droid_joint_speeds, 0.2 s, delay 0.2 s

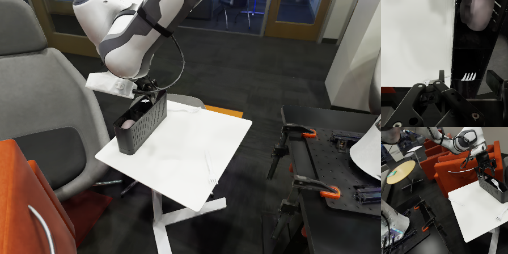R joints 24 51 -34 -92 3 131 98, 662 -127 144, -11 -38 -92, 98 -21 -3, 66. Camera 403 480 532, 13 -78 -61, -98 -18 2

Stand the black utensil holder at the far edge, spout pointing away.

[0.02, 0.03, -0.02, 0.03, 0.01, -0.03, 0.00, 0.45]
